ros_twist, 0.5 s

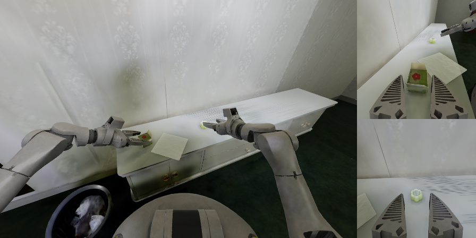R 651 -167 518, 83 31 -47, 35 -94 0, 81. L 558 222 483, 55 -61 -57, -74 -67 0, 88. Base. Camera 41 26 989, 81 0 -59, 0 -100 0

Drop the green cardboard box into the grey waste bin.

right_twist: {linear: {x: 0.000, y: 0.000, z: 0.000}, angular: {x: 0.00, y: 0.00, z: 0.00}}
right_gripper: {position: 0.082}
left_twist: {linear: {x: -0.001, y: 0.001, z: -0.027}, angular: {x: 0.00, y: 0.02, z: 0.00}}
left_gripper: {position: 0.087}
cmd_vel: {linear: {x: 0.000, y: 0.000}, angular: {z: 0.000}}
